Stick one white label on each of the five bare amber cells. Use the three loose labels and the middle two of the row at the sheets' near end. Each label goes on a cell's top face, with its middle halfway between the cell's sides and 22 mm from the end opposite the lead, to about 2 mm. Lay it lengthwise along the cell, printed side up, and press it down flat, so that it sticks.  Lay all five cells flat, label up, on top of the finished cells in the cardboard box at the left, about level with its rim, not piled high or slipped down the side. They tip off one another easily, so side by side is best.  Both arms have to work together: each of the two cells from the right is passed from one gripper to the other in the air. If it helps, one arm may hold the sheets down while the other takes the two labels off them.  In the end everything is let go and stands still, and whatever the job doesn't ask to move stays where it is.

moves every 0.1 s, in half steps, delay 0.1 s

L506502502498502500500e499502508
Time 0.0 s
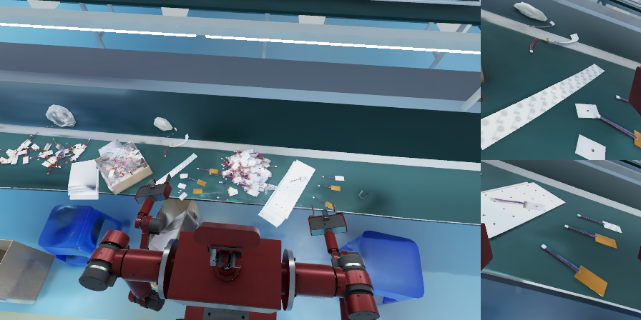C559 R608807366509535593596472502091e617806223 L401805406509534593596472501092e396819270

L525508510492506497500e504504528
L545512517486510497500e504506554
L559512520480514499500e505508575
L565508519478518500500e504504588
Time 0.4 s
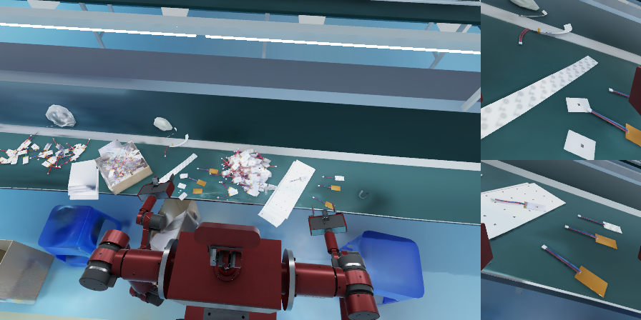C559 R607807366509535593596472502091e617806223 L408807408514542590596471498092e396820277

L563504515480520503500e504500588
L558502508482518505500e504498581
L546498503484516505500e503496566
L528498502490510503500e505496542
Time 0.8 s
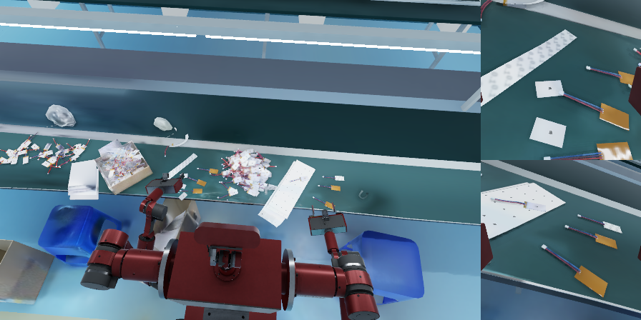C559 R608807366509535593596472502091e617806223 L420808410524555580596474489092e396820293

L512498501e505498514
L506500500
L504502500
L504502500
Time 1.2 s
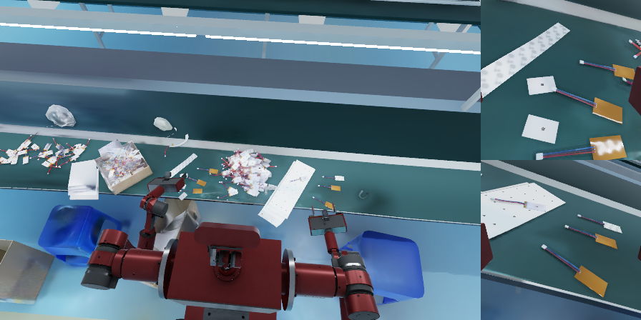C559 R608807366509535593596472502091e617806223 L422808410525558577596475487092e396820298

L506500500
L506500500
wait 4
L508508501498504502500e498500506
L528528498487514507500e494496526
L551550494475524514500e492492556
L563562486468534522500e490484578
L558568474462540529500e487478591
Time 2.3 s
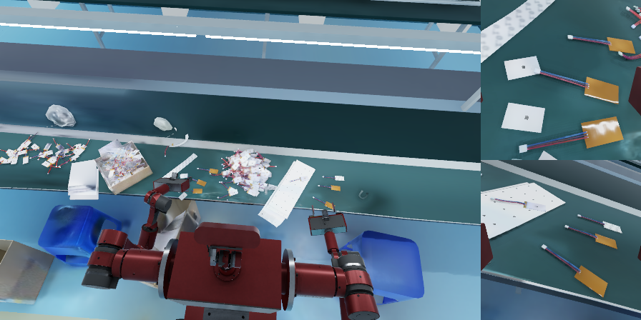C559 R608807366509535593596472502091e617806223 L430817409530570564595480477092e395818306

L537566463457544537500e487468601
L511552459457546541500e485462603
L487534457457542541500e485456601
L465518459459536541500e486454589
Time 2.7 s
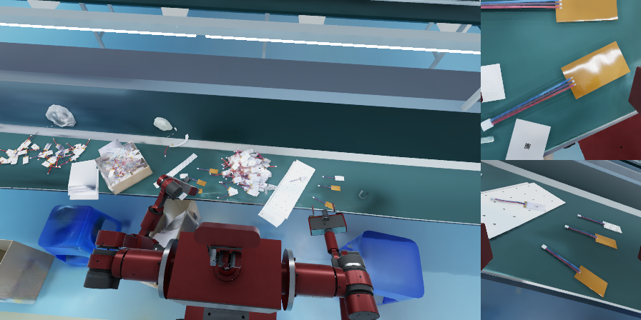C559 R608807366509535593596472502091e617806223 L436830400522594527587494450092e392812326

L454502469467530536500e489458575
L457492479476522528500e490466553
L473492488485512517500e496478534
L490496497494504506500e497492512
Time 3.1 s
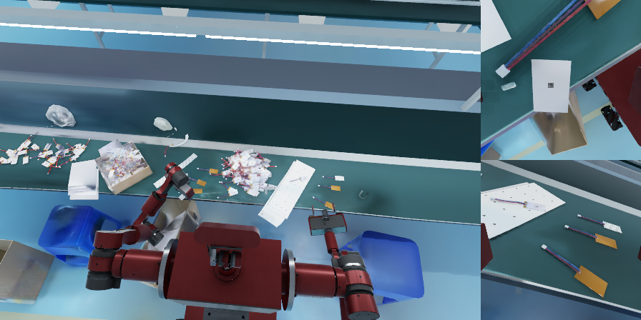C559 R608807366509535593596472502091e617806223 L428831393501600502576500435092e390804340

hold
hold
hold
hold
L498500498500502500460
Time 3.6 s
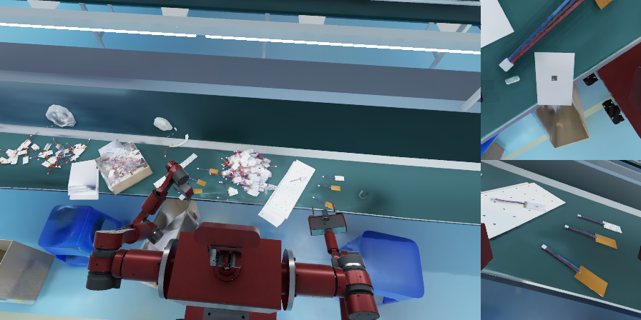C559 R608807366509535593596472502091e617806223 L427831393500600500575500434092e390803342

L496502496500502500460
L496504496500502500473
L498504498500502500484
L500504500500500500495
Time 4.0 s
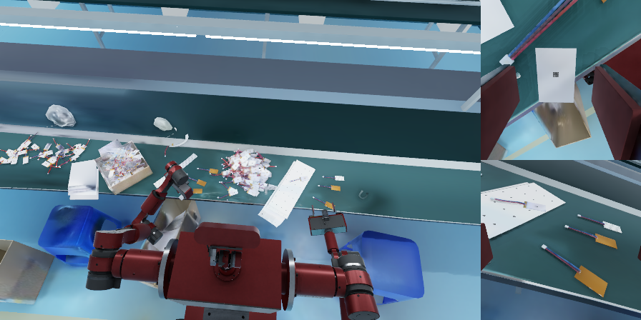C559 R608807366509535593596472502091e617806223 L426832393500600500574500433044e389803341

L500504500
L500504498
L500506498
L500506500
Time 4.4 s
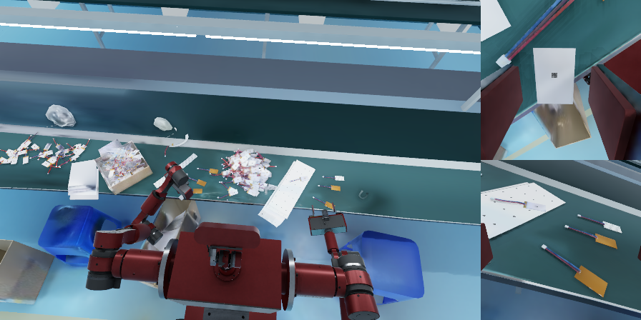C559 R608807366509535593596472502091e617806223 L427832393500600500574500433041e389803341

L500506500
L498506500
L498506500
L500504500
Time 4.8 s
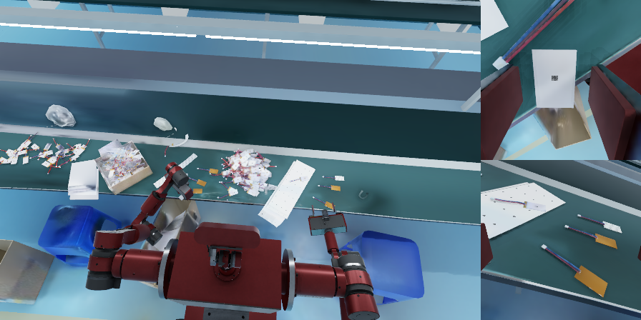C559 R608807366509535593596472502091e617806223 L426834393500600500574500433041e389804341

L500504498
hold
hold
hold
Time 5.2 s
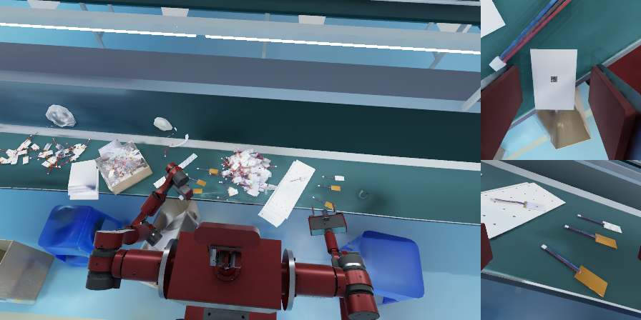C559 R608807366509535593596472502091e617806223 L426834393500600500574500433041e389804340

hold
L502506502500500500493
L502510504500500500493
L500510502
L500510500
L500506500500500500487
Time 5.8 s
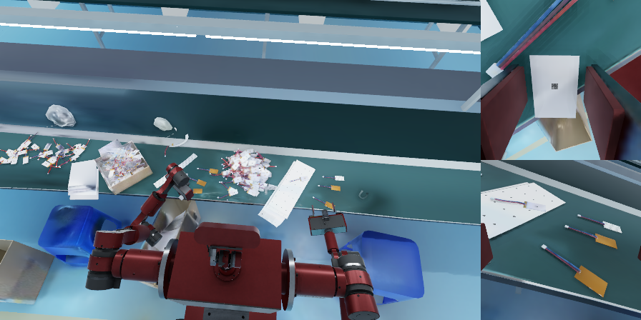C559 R608807366509535593596472502091e617806223 L427836393500600500574500433035e388804340

L500502500500500500487
L498502500500500500495
L498500500
hold
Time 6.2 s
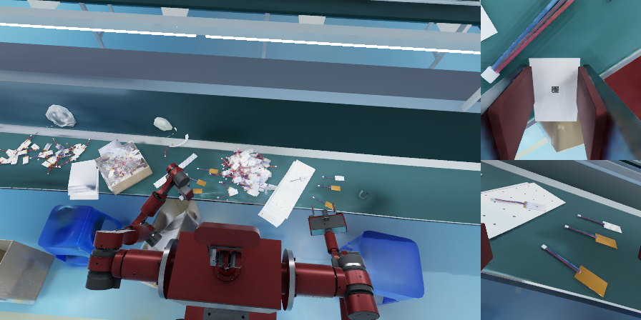C559 R608807366509535593596472502091e617806223 L427836393500600500573500432026e388804340

hold
L500490500500500500506
L500478500
L500472500
L500472500
L500478502
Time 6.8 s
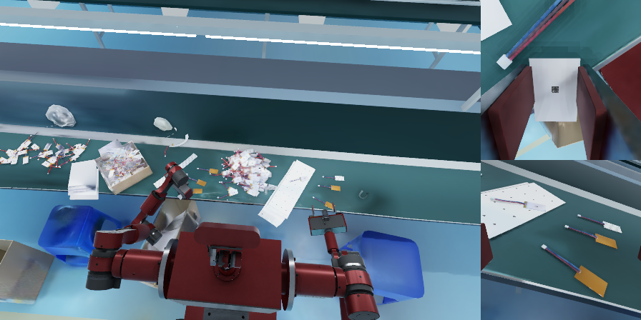C559 R608807366509535593596472502091e617806223 L426832393499600500574501432026e389803341

L500490502
L500496500
hold
hold
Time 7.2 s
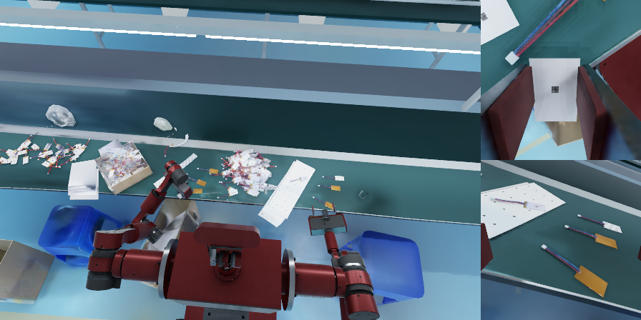C559 R608807366509535593596472502091e617806223 L426830393499600500574501432026e389802342

hold
L506500502500506500500e502500502
L518500507500520500500e505494508
L533500512502538500500e509488517
L545498517502552500500e512482525
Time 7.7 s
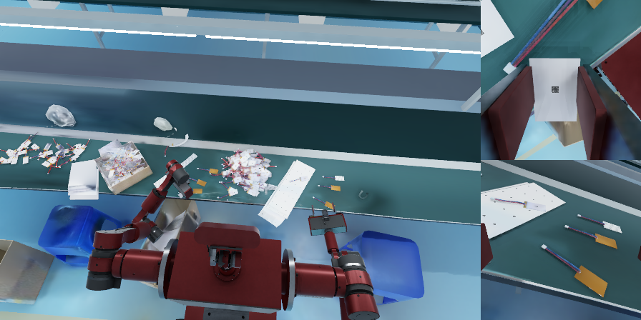C559 R608807366509535593596472502091e617806223 L428830394499600500565501424026e390801344

L549498520500560500500e514478531
L551498520500564500500e516476531
L549498520500562500500e516476529
L543498515500554500500e514478527
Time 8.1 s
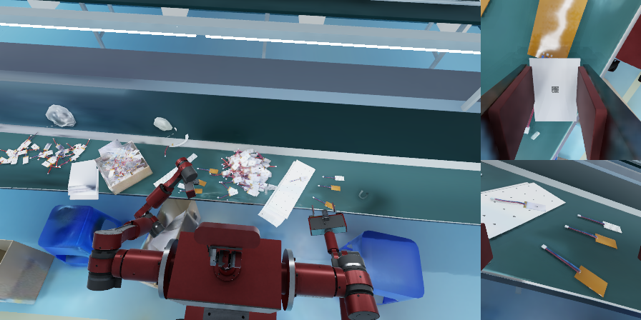C559 R608807366509535593596472502091e617806223 L439830398499600501524501403026e393797350

L531498510500540500500e509482521
L518498507500524500500e505490512
L506498502500508500500e504496504
hold
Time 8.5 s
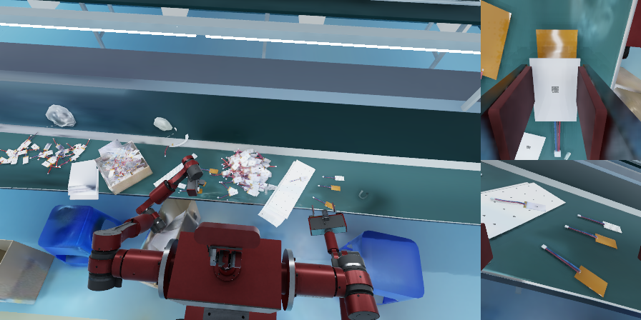C559 R608807366509535593596472502091e617806223 L445830400499600500498500400026e395794353

hold
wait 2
L504502500
L506504500
L508502501
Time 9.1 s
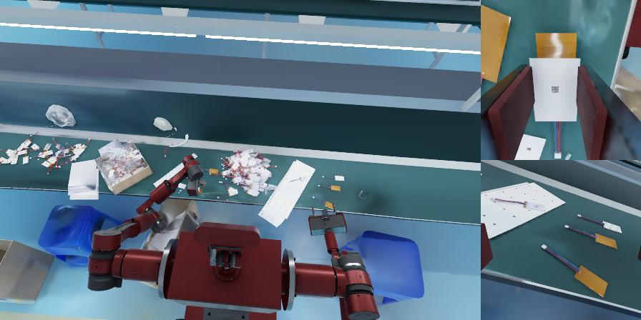C559 R608807366509535593596472502091e617806223 L445830400499600500498500400026e395794354

L506502498
L506502498
L506502498
L504502500
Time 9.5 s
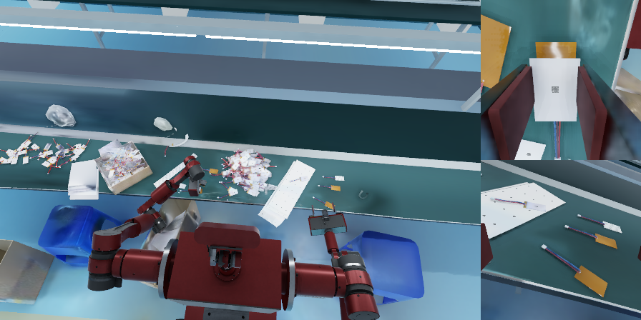C559 R608807366509535593596472502091e617806223 L447830400499600500498500400026e396794354

L504504500
L504502498
L502502500
L500506500
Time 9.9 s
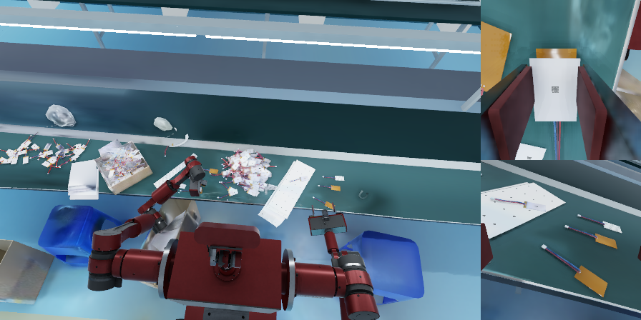C559 R608807366509535593596472502091e617806223 L448831400499600500498500400026e397794353

L500506500
L500506500
L500506500
L500504500
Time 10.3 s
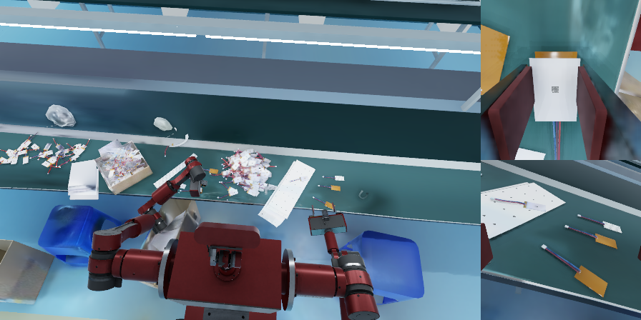C559 R608807366509535593596472502091e617806223 L448832400500600500498500400026e397794353

L500502500
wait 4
L500506500
L498510500
L498506500
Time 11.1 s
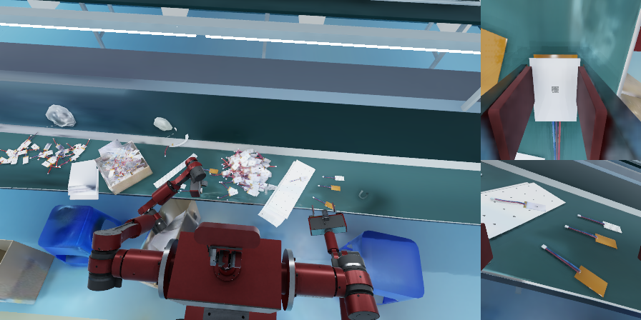C559 R608807366509535593596472502091e617806223 L448833400500600500498500400026e397794353

L500504500
L500506500
L500508500
L500508500
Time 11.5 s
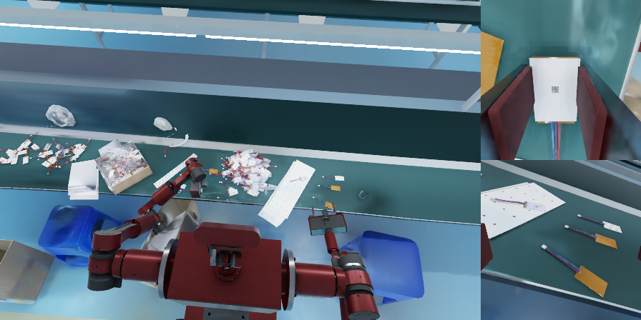C559 R608807366509535593596472502091e617806223 L448834400500600500498500400026e397795352

L500508500
L500506500
hold
L500502500500500500514
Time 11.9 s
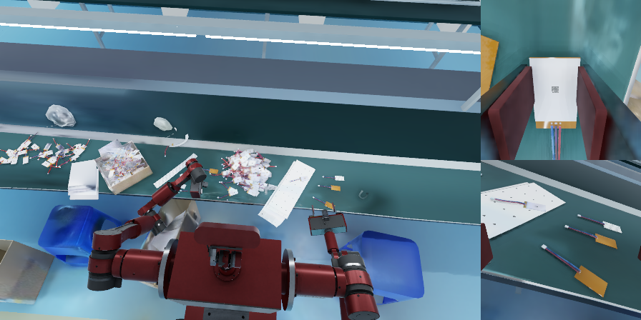C559 R608807366509535593596472502091e617806223 L448836400500600500498500400026e396795352

L500502500500500500508
hold
hold
hold
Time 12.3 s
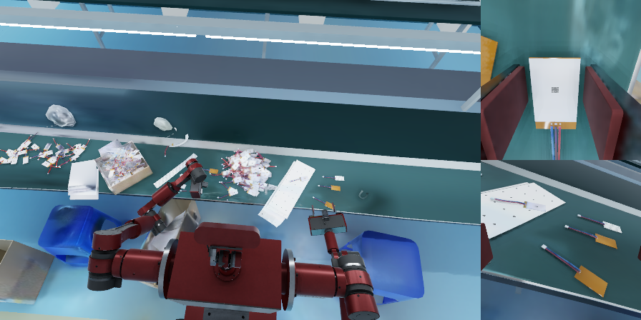C559 R608807366509535593596472502091e617806223 L448836400500600500498500400034e396795352

hold
hold
L500488500
L500476500
L500484500
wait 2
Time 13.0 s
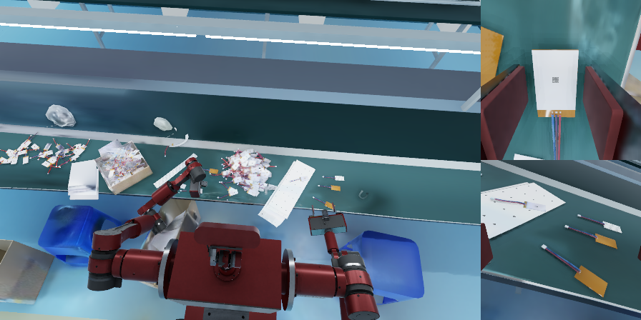C559 R608807366509535593596472502091e617806223 L448833400499600500497500400034e396795353

hold
L500500500500500500474
L500500500500500500474
L500500502500500500495
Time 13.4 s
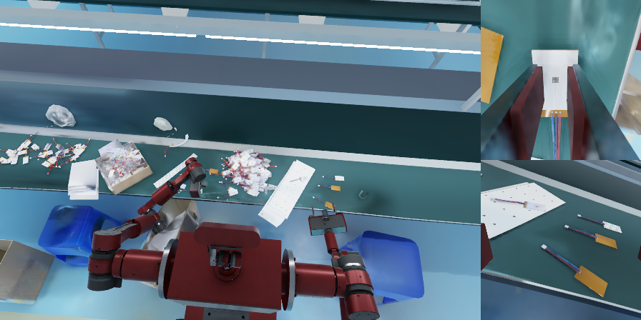C559 R608807366509535593596472502091e617806223 L448833400499600500497500400012e396795353

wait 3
L496504500
L494508500
L494510500
L494510500
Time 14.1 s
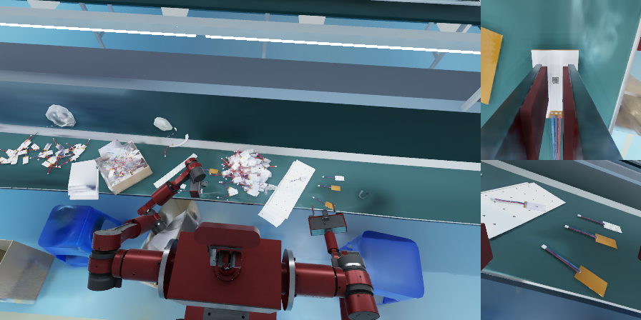C559 R608807366509535593596472502091e617806223 L447834400500600500497500400009e396795352

L498506500
L500506500
L500506500
L500506500
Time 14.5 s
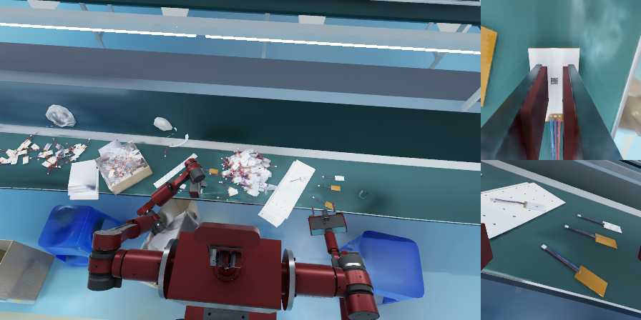C559 R608807366509535593596472502091e617806223 L447835400500600500498500400009e396795352

L500496502
L500486502
L496486500500500500533
L494490500500500500533
L496496500500500500510
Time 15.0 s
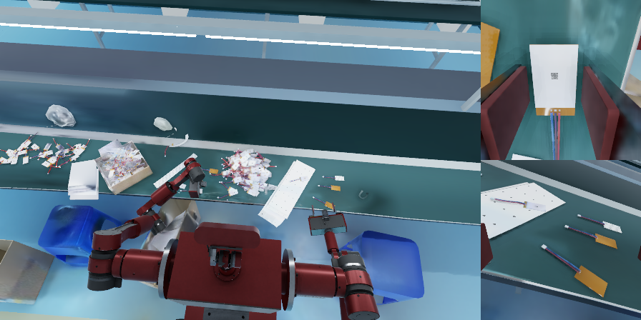C559 R608807366509535593596472502091e617806223 L447834400500600500497500400037e395795352

hold
hold
hold
L498508502
L498516502
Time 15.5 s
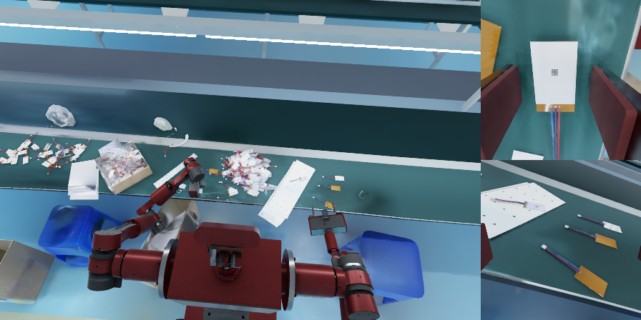C559 R608807366509535593596472502091e617806223 L446834400500600501497500400042e395795352

L500510502
L500508500
L500510500
L500506500500498500480
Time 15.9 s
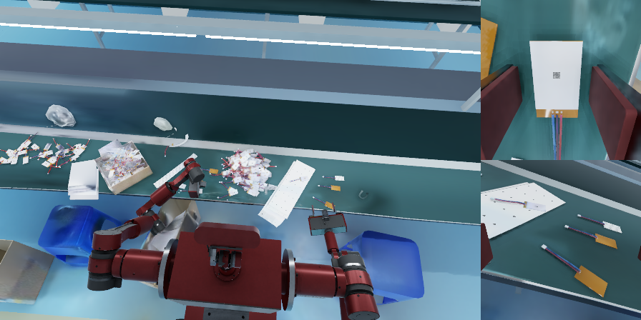C559 R608807366509535593596472502091e617806223 L446836400500600500498500400042e395795352

L500502500500498500480
L500500500500500500494
L500500500500500500495
L500500500500500500495
L500488500500500500505
L500476500
